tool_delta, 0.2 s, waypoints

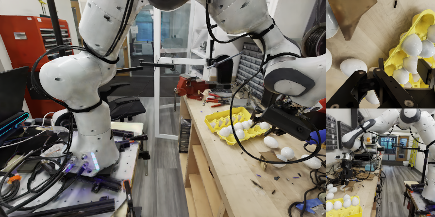R 410 359 554, -7 88 47, -79 -33 51, 55. Camera 467, 1 44 90, 100 -2 0

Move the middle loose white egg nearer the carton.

R506482487504514527499
